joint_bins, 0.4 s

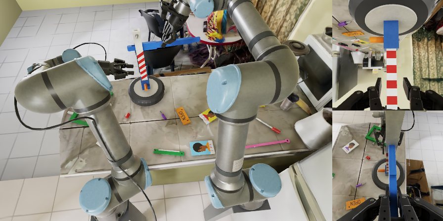R joints 95 -66 63 -87 -63 -90, 639 10 351, -2 48 -88, 100 8 2, 15. L joints -65 -119 -89 -119 25 -31, 624 185 214, 8 -96 -26, 100 9 0, 47. Camera -155 49 945, 56 -3 -83, -9 -100 -3

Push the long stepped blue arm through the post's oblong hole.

128 128 128 128 128 128 102 128 128 128 128 128 128 137
